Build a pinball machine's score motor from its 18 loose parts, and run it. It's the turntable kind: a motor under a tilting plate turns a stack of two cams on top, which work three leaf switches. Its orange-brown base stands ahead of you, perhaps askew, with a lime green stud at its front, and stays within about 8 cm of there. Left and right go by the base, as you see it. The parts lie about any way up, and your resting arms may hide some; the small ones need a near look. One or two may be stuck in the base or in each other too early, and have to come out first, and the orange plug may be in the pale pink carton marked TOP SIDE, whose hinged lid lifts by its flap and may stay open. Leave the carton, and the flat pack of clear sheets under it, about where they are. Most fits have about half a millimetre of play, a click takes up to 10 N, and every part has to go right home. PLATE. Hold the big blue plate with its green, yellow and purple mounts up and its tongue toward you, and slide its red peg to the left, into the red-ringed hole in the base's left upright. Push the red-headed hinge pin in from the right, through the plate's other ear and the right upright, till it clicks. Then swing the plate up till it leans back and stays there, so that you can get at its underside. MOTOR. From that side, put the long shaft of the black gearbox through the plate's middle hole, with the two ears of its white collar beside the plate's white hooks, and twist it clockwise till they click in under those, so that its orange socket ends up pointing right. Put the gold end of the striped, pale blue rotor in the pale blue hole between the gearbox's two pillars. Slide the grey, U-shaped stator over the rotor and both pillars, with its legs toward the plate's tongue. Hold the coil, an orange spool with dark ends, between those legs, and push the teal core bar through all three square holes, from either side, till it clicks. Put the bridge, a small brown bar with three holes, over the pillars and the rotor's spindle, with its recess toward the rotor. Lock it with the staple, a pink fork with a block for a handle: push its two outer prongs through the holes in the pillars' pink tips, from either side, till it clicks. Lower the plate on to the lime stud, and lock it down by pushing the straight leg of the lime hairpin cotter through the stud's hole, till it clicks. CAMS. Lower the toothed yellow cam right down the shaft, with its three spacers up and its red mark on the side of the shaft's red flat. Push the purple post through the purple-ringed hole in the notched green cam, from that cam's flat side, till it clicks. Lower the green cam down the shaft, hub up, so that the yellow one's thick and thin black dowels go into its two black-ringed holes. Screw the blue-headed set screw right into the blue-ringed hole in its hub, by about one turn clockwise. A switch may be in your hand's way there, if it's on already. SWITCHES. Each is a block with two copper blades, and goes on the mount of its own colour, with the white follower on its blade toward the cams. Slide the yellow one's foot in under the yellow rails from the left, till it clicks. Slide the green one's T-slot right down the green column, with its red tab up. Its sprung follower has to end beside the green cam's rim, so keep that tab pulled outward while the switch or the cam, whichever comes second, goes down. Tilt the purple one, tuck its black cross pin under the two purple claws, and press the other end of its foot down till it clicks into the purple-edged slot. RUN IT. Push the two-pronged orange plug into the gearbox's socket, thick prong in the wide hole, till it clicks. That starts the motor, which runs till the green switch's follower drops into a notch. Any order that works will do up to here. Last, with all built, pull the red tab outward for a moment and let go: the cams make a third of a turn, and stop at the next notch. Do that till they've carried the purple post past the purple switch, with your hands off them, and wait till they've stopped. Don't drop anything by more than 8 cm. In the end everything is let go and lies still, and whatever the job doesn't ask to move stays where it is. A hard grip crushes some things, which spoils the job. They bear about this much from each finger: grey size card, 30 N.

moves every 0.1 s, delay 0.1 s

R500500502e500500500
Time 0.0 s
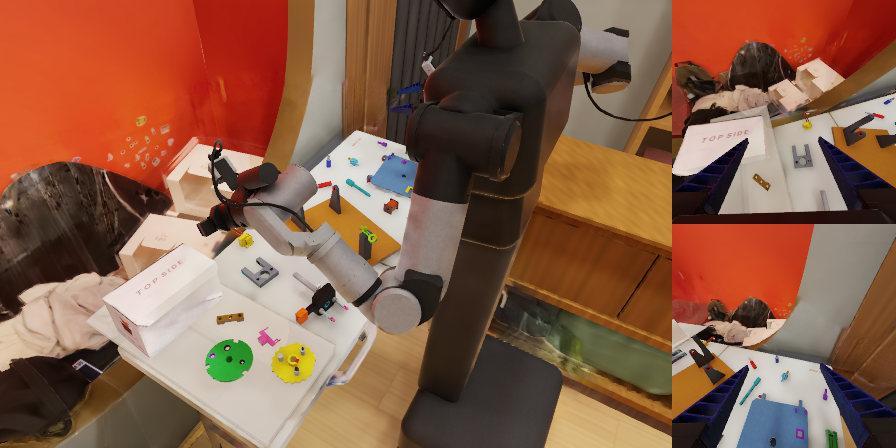C543 R545673567408528528528497596104e666624522 L440675445446558561575499567103e528661374

R501500507500502499500e499502500
R503501515501504497500e499503500
R504500521501506496500e498505500
R506499525501507495500e497507500
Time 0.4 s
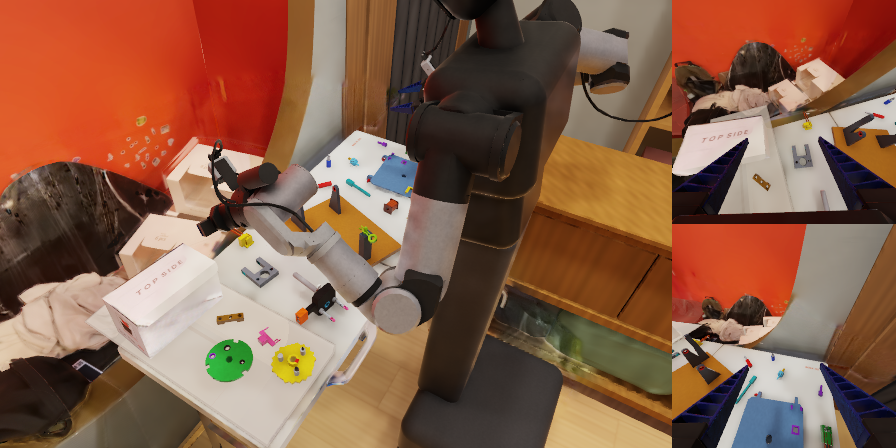C543 R547674571411532532532496595103e666625523 L440675445446558561575499567103e528661374

R508499526500508493500e497508499
R510500526499508492500e496509500
R511500524499507492500e496509500
R514501521497507491500e495510500
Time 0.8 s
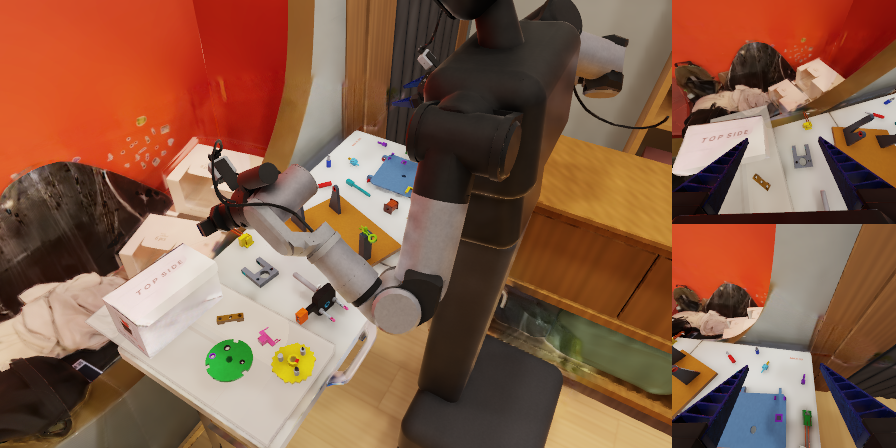C543 R551675581419542541542493591103e665628522 L440675445446558561575499567103e528661374

R515501515496506491500e495511500
R514500509495503491500e494511500
R515500502493501490500e494512500
R514499496493499491500e493512500
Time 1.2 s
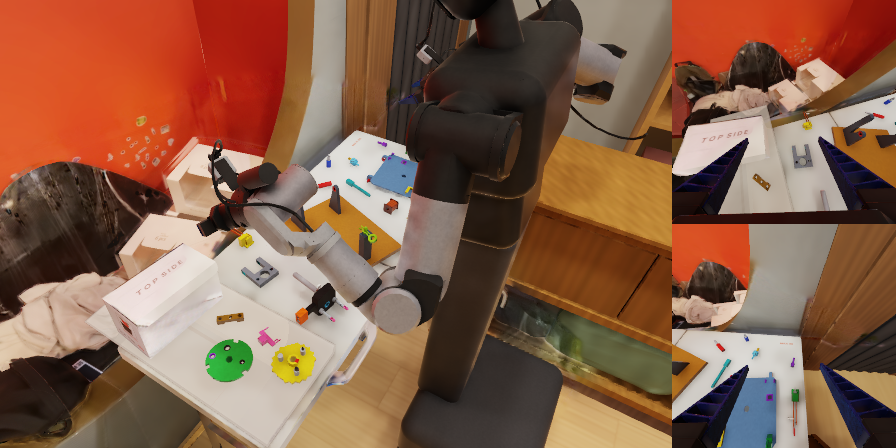C543 R558677585429557541546494588103e662632522 L440675445446558561575499567103e528661374

R513498489493497491500e494511500
R514498484492495492500e493510500
R512495480493493493500e493510499
R513495477493492493500e493510500
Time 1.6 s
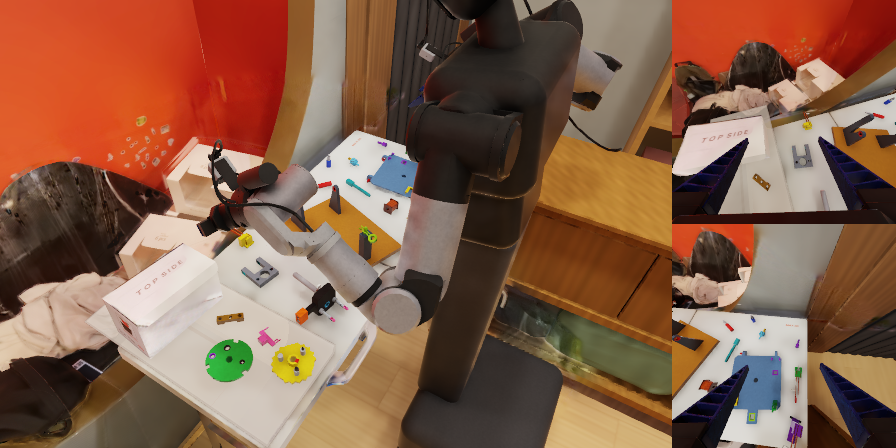C543 R564677579436571529540499591103e660636523 L440675445446558561575499567103e528661374

R511494475493491494500e493509500
R511494476494491495500e494508500
R511493477495491496500e495508499
R510494480496492497500e495507499
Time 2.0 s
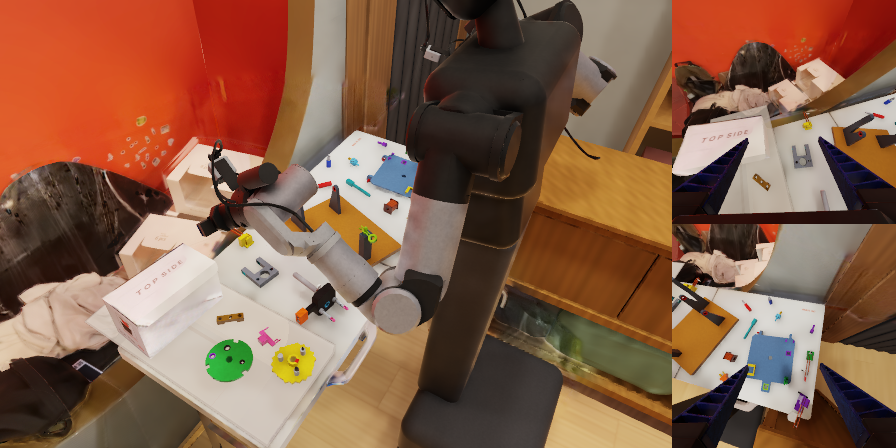C543 R569676568440579513528506596103e657640523 L440675445446558561575499567103e528661374

R508494484497493498500e496505499
R506495488498494499500e497504499
R503497494500497500500e498502499
R501499498e499501500
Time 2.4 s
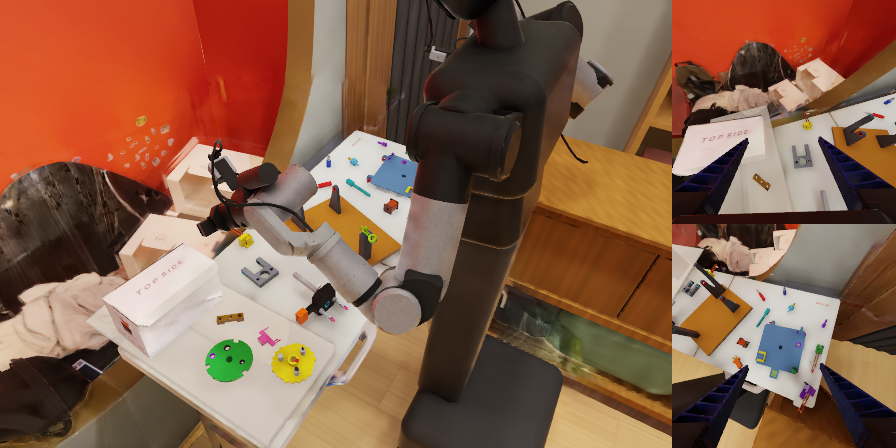C543 R572674562442581504519509598103e656642522 L440675445446558561575499567103e528661374

hold
hold
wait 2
L508500490498500499500
L516500479495500497500
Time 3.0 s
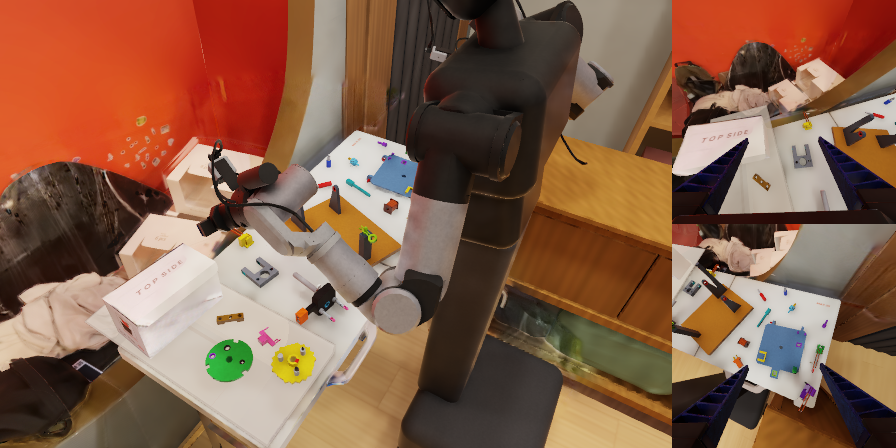C543 R572674561441581504518509598103e656642522 L441675445446558561575499567103e528660373

L524500465492501496500
L530499458490501495500
L533500453488501495500
L534499454489501495500
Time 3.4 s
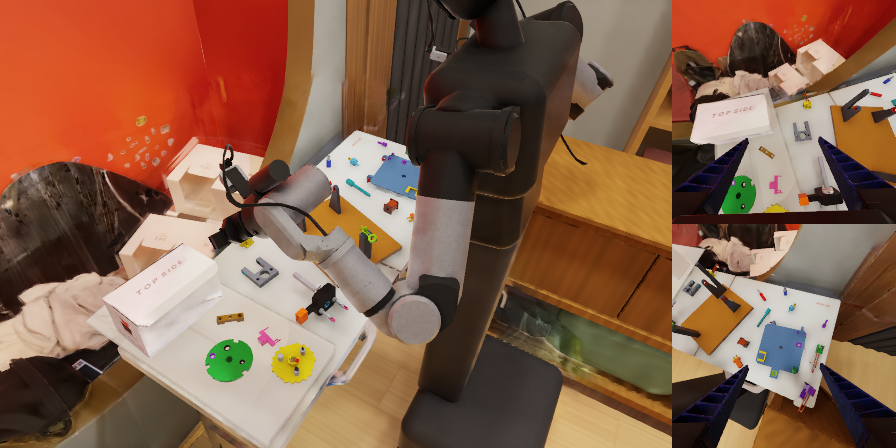C543 R572674561441581504519509598103e656642522 L452675431451569554576502565103e533656364

L534499454489501495500
L534499454488501495500
L530499460489501496500
L526499465491501496500
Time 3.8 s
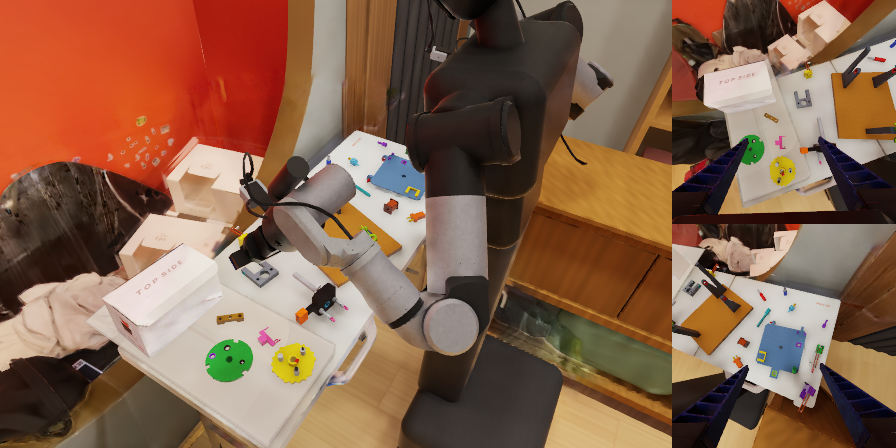C543 R572674561441581504519509598103e656642522 L466675412458580543577506563103e541649354

L518499475494501497500e517477481
L512500482495500498500e513477482
L507501490497500499500
L502500497
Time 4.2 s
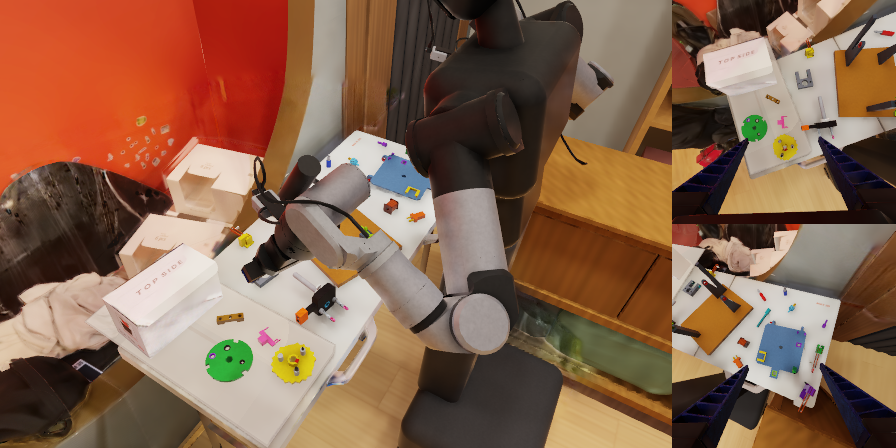C543 R572674561441581504519509598103e656642522 L473675403462585537578508562103e547642348

hold
hold
hold
L506506510501505499460
L513513520501511498460
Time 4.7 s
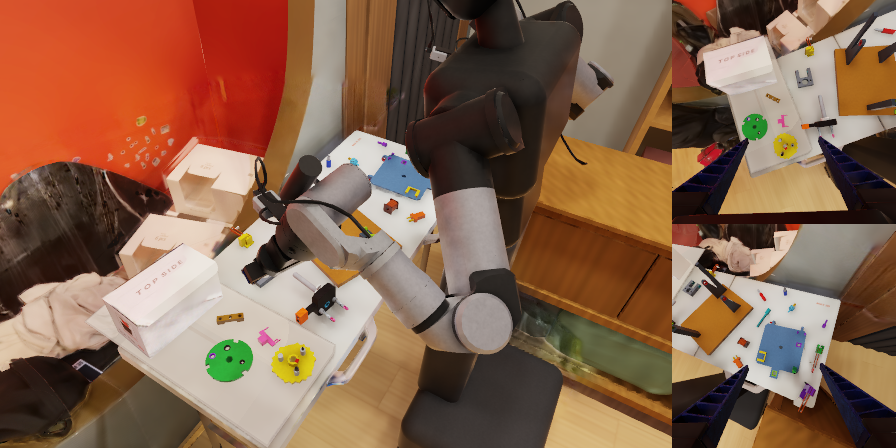C543 R572674561441581504519509598103e656642522 L473675403462585537579509561096e548641348

L523522532502517497460
L529526540503521497468
L535525541505522496480
L537523540506521496493
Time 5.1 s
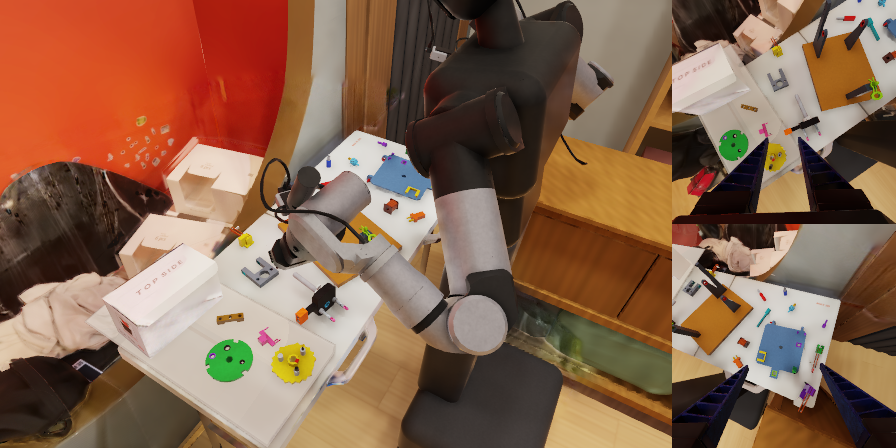C543 R572674561441581504519509598103e656642522 L483684416476585548592504538041e549644350

L540522539507519496500
L542521538507519497500
L544519536508518497500
L545517535508516496500
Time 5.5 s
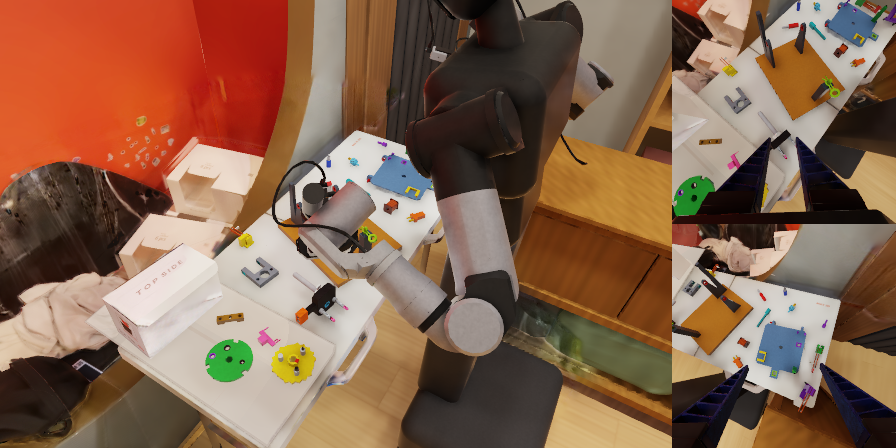C543 R572674561441581504519509598103e656642522 L500692432495580560599498510038e553648353

L545517534508515496500
L545516535509514497500
L538516531507510497500e507502504
L531517528505507498500e500501501
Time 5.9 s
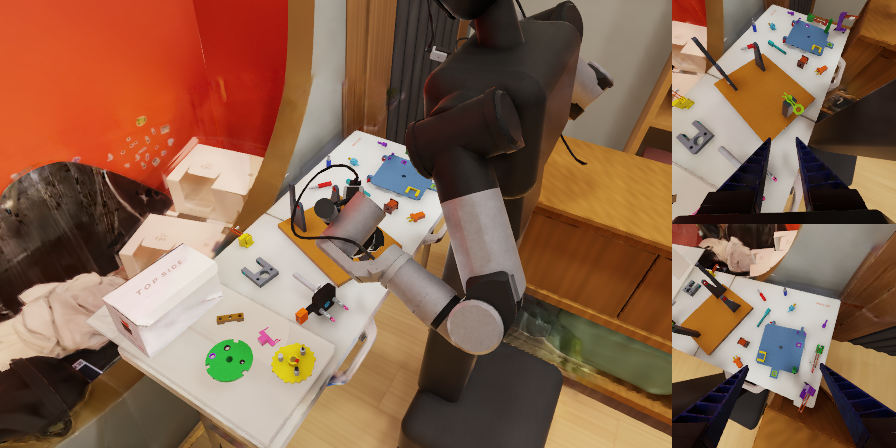C543 R572674561441581504519509598103e656642522 L517699446512572569599494489038e558651357

L519515520503505499500
L511512515502502499500
L503506508
L502502503e494498497
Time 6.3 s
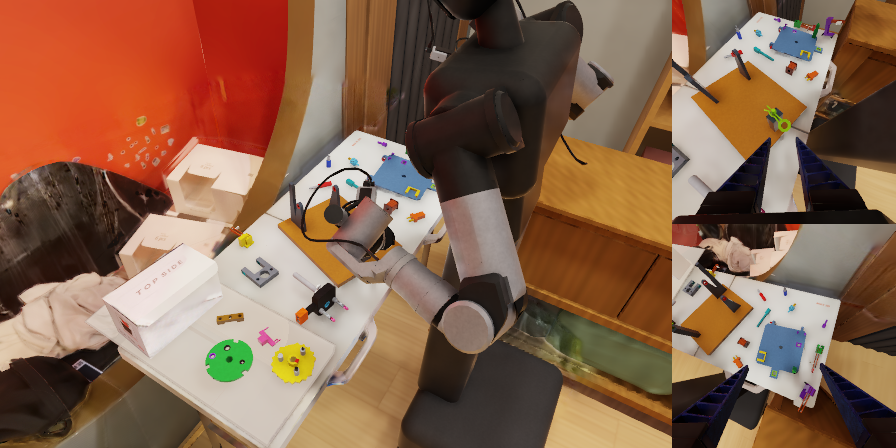C543 R572674561441581504519509598103e656642522 L524704453517569571598494483038e558652358

Le493497496
hold
hold
hold
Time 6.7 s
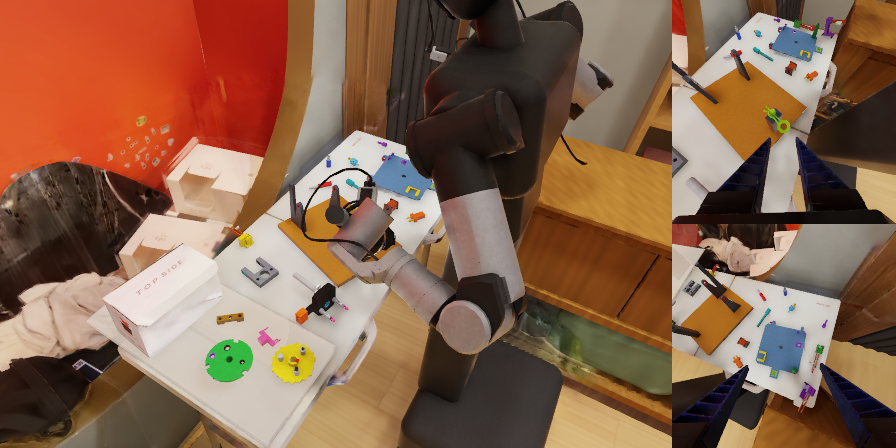C543 R572674561441581504519509598103e656642522 L524704454516569571598494483038e557652358

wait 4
L501504503502501497500
L502508507505502494500
L501512509504501495500
L502513511502500496500e485501499
L502508510e484497495
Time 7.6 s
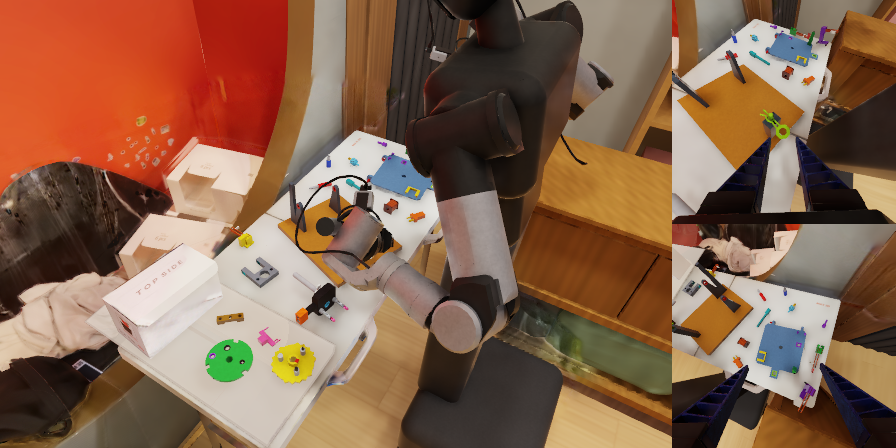C543 R572674561441581504519509598103e656642522 L525708457522564574597488481038e554653359

L502506504
L501503503
L500502501
L499500501501500501462e492494493
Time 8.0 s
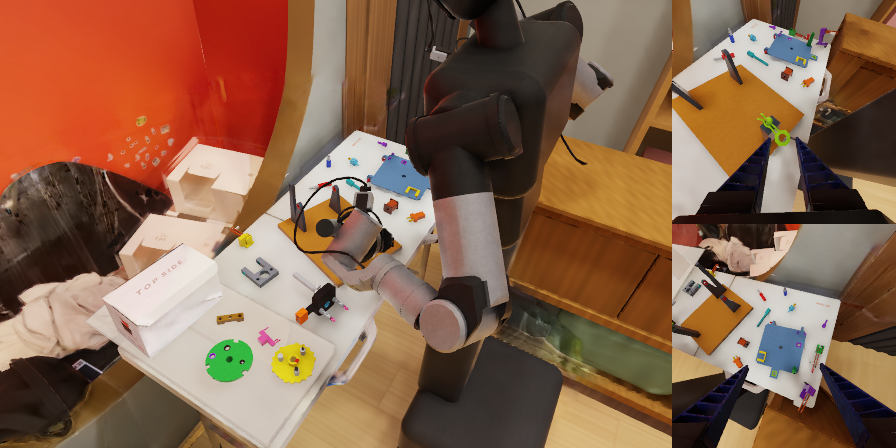C543 R572674561441581504519509598103e656642522 L526710459523563574597487481038e550653358

L500500501500500501462e492494493
L501501499499500500477
L500501499500500500479
L500501499500500500479
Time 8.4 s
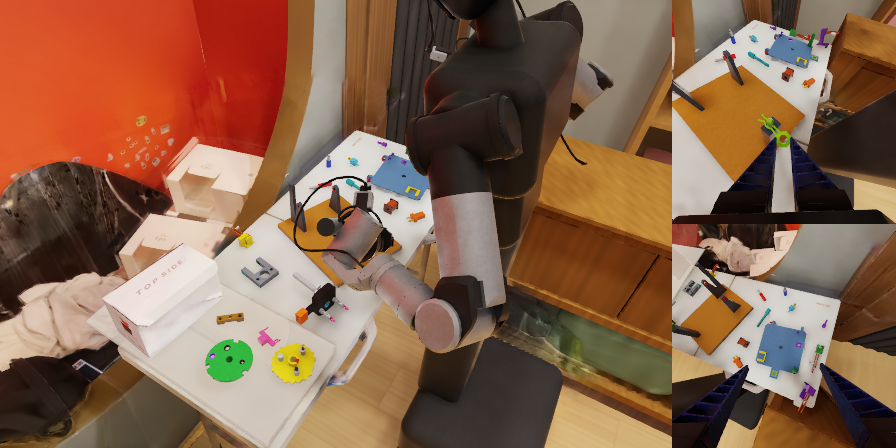C543 R572674561441581504519509598103e656642522 L526709460523563574597487481021e549652357

L500501500500500500479
hold
hold
hold
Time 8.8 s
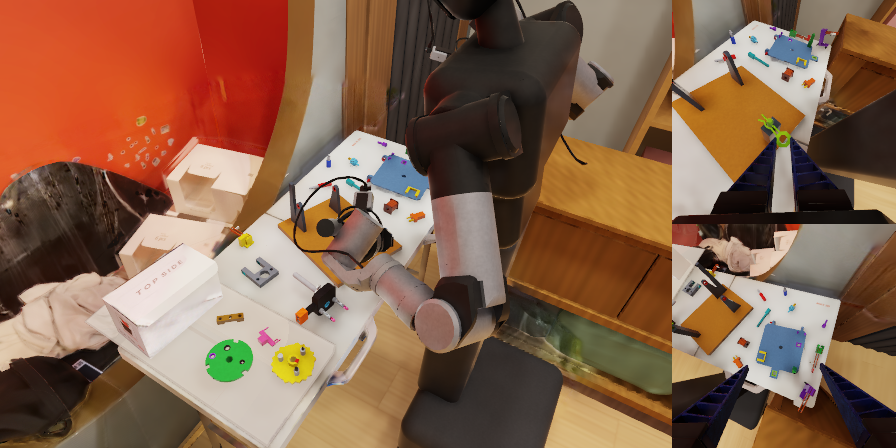C543 R572674561441581504519509598103e656642522 L526710460523563575597487481021e549652357

hold
L502501497
L503501495
L504501494
L506501492e492487487
L506501492e489485485
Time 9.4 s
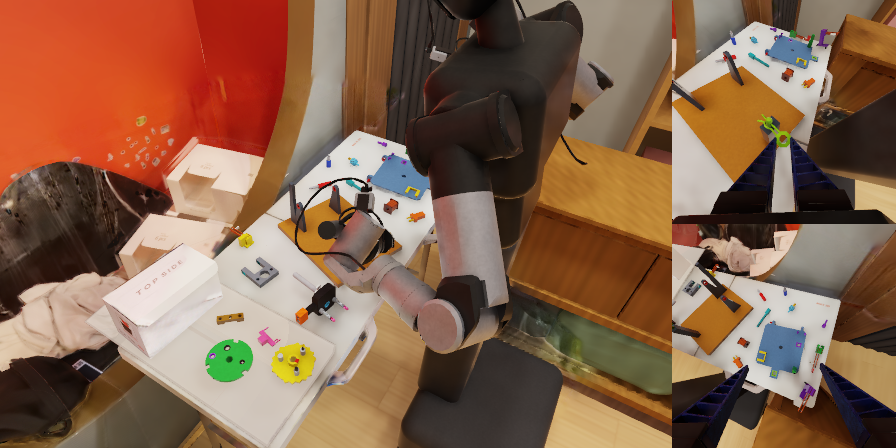C543 R572674561441581504519509598103e656642522 L526710459522562575597488481021e549651356

L506502492
L504501495
L502501497
L501501498
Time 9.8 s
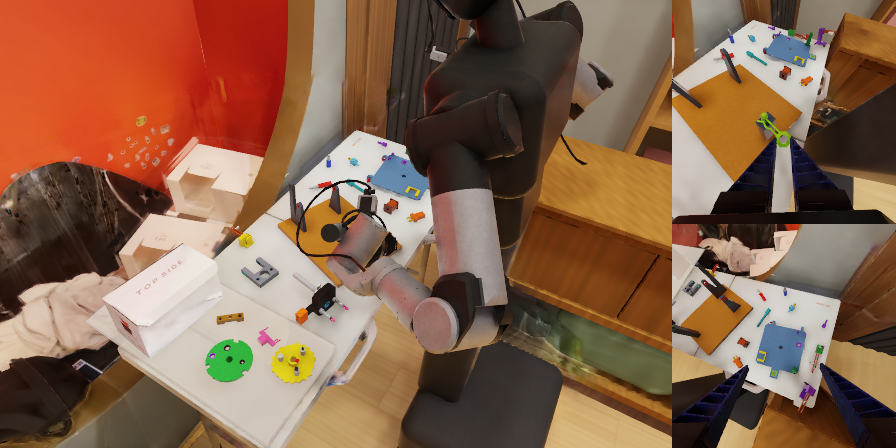C543 R572674561441581504519509598103e656642522 L528710457522562575597488481021e547647353

L501501498
L501501498
L501501498
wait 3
R503511500500502497460 L504501495
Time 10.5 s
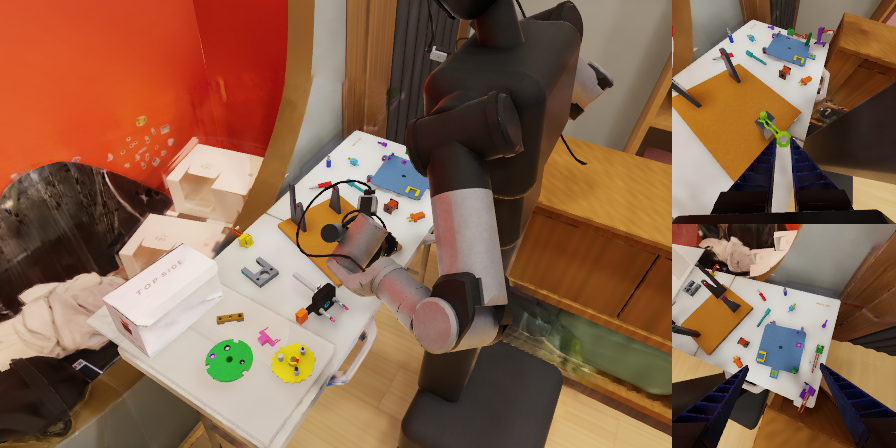C543 R572674561441581504519509598103e656642521 L528710457523562575597488481021e547647352

R507523501500504495460 L508501490
R510538498499506493460 L519496496497501498490
R513548498498508491460 L525489508496503496490e489497497
R514553496498508491471e500506485 L527494531496503497490e488518515
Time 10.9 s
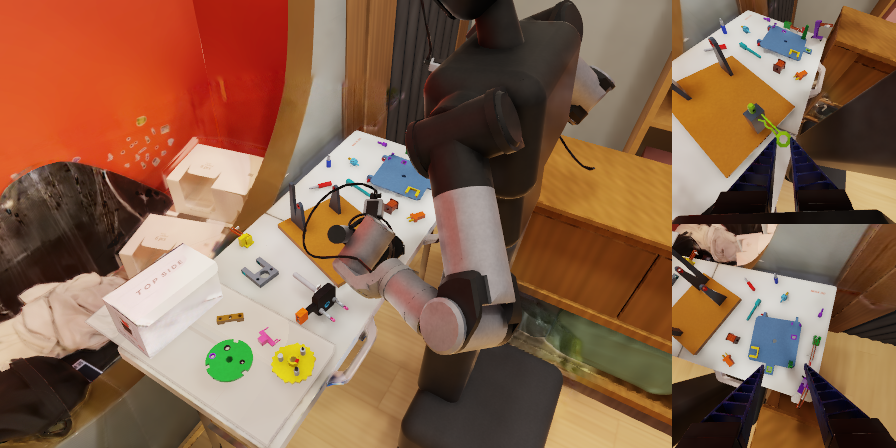C543 R576685563449586509527505596051e656644518 L534710454525565572597484481021e549646352

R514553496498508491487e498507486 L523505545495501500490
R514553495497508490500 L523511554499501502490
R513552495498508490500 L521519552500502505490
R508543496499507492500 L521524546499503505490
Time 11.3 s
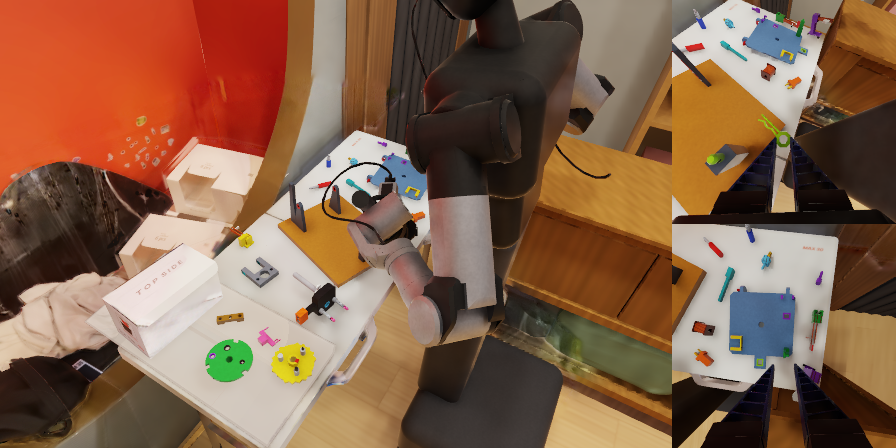C543 R583707563463592514539502592030e655647512 L543715470525570567597484480021e549657364

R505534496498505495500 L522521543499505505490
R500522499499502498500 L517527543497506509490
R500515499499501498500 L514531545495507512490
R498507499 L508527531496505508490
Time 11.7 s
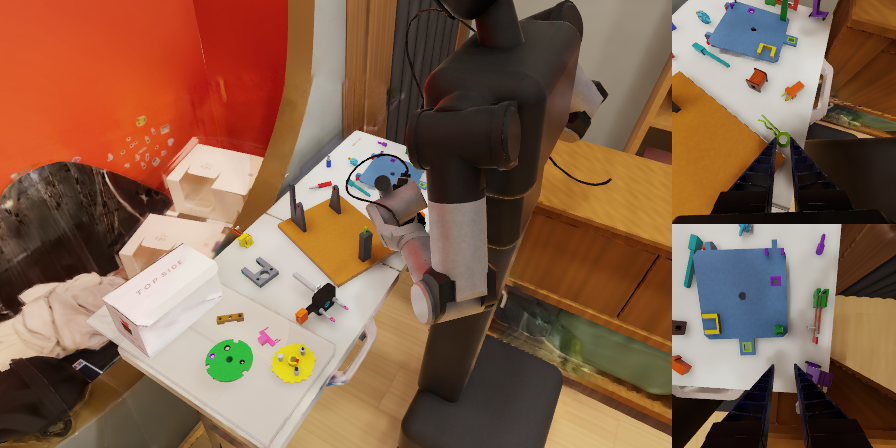C543 R585719562471594515545500589030e652651510 L550727487521576561596495474021e552666381

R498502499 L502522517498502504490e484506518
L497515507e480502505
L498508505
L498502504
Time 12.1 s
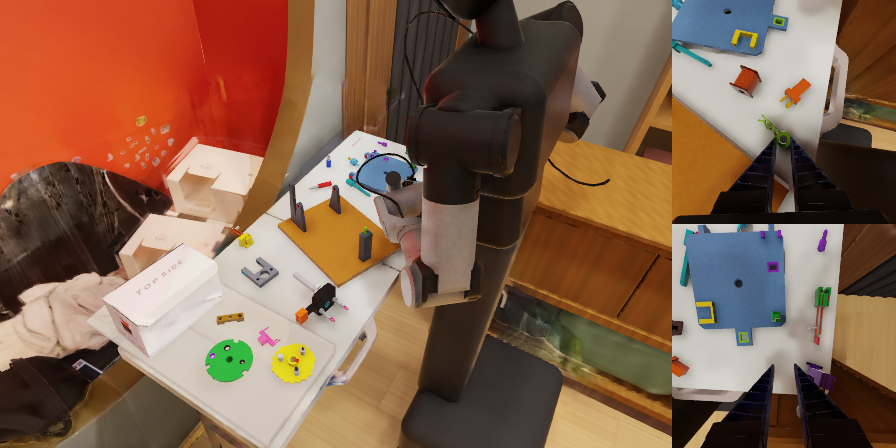C543 R585720562471595515545500589030e651652511 L552736492518580557596499471021e549669390

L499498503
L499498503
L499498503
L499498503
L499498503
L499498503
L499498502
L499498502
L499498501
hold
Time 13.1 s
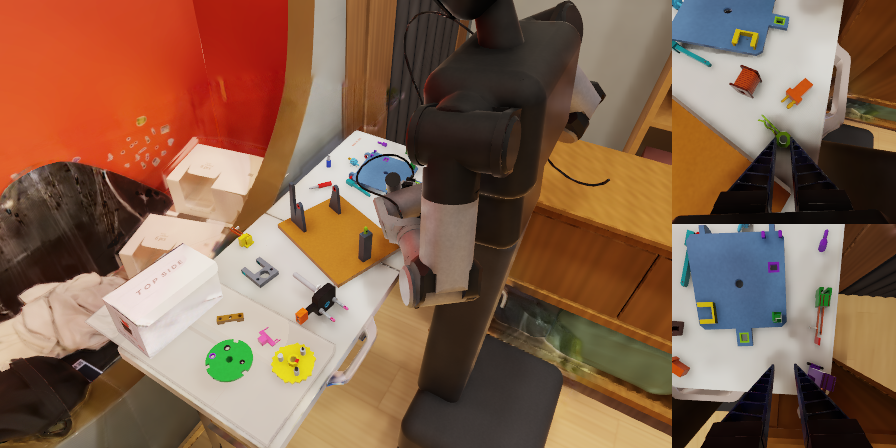C543 R584720562471595514545500589030e651652511 L552737493518579558596500471021e549669390

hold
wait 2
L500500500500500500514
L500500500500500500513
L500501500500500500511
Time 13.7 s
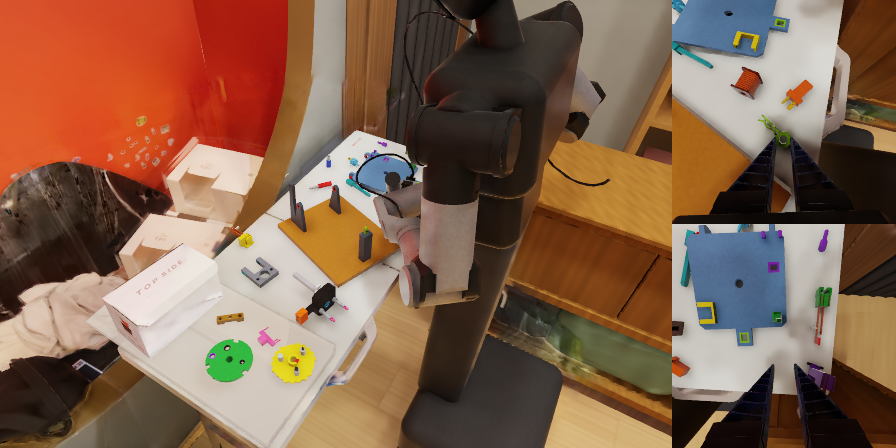C543 R584720562471595514545500589030e651652511 L551736493518579558596500471027e549669390

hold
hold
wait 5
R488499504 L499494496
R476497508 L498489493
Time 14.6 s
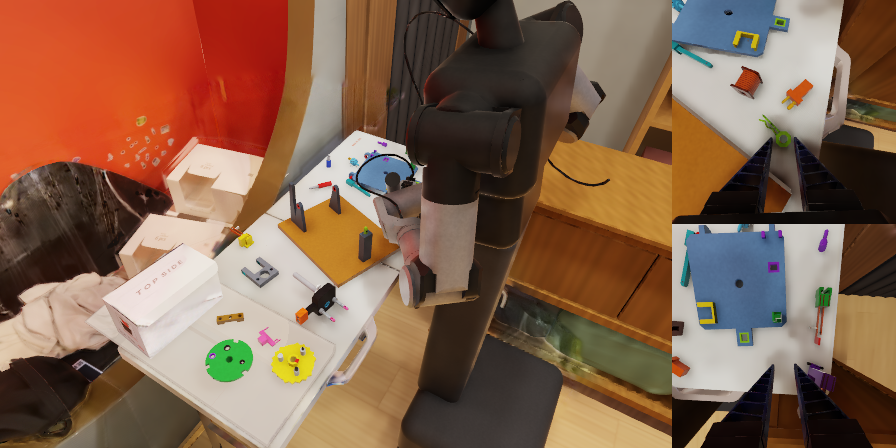C543 R584720562471595514545500589030e650652512 L551736493518579558596500471033e548669389

R468496510 L495475486503495495500
R468498510 L494462480506489490500e499489464
R477501507500499501500 L492455473508482482487e504481452
R487504504 L494452472511478474487
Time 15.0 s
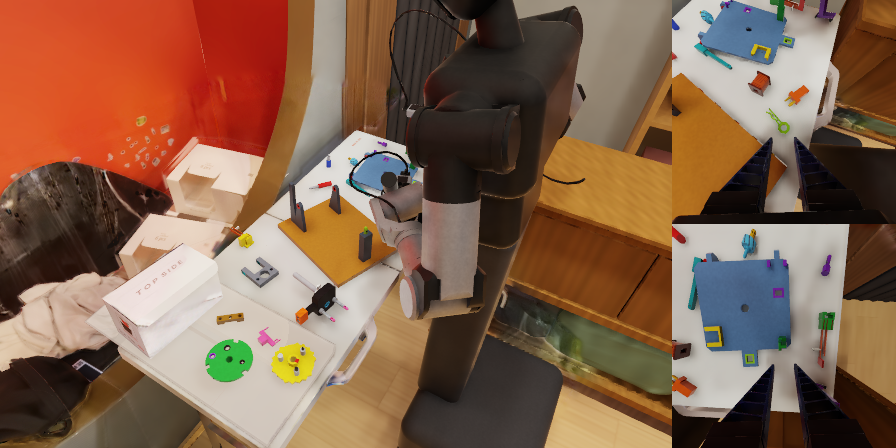C543 R572719566471595514545500589030e642656519 L550724487520573565598490481030e548665379

R495504502 L492462470510476469493
R497501500 L492471470508476465500
L485479474507475464500
L478484477507474465500
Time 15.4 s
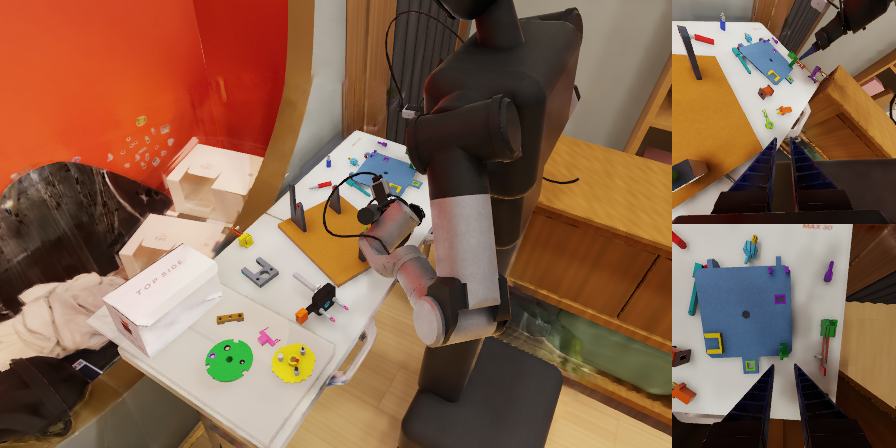C543 R570720566471595514545501589030e640657520 L547707477525550583583445508021e551655360

L469487477508473467500
L463487476509471467500
L461488475509471470500
L462488474510472472500
